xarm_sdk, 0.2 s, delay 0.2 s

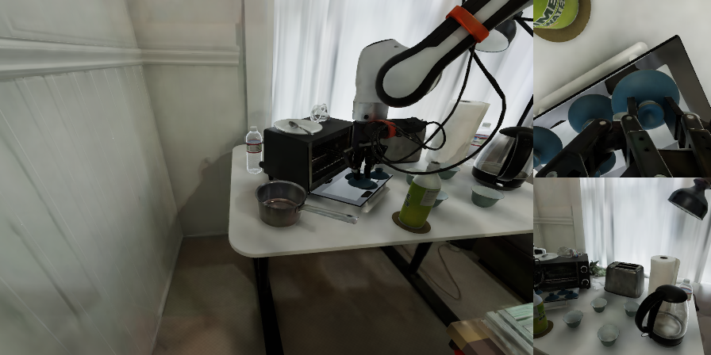R 448 301 124, -6 -8 -99, -8 99 -8, 27. Camera -75 690 433, 86 -16 -48, -17 -98 1
arm.set_servo_cartesian([447.6, 301.2, 123.6, -175.4, -3.9, -175.7])
arm.set_gripper_position(274)

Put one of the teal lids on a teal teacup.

arm.set_servo_cartesian([446.5, 151.0, 142.1, -177.8, -0.6, -174.5])
arm.set_gripper_position(0)
